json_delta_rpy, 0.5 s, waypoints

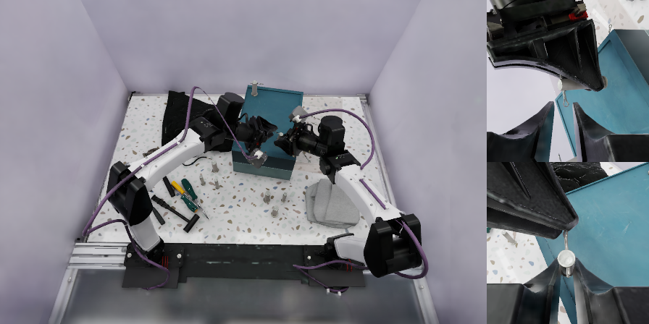R 332 -111 234, 54 80 -26, 82 -56 -3, 13. L 333 -89 279, 8 -90 -43, -29 39 -87, 19. Camera -184 -15 979, 50 2 -87, 2 -100 -1

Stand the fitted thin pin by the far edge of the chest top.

{"right": {"grip": 0.00}, "left": {"position": {"x": 10.0, "y": 8.7, "z": 1.6}, "rotation": {"roll": -0.1, "pitch": 0.2, "yaw": 0.4}}}
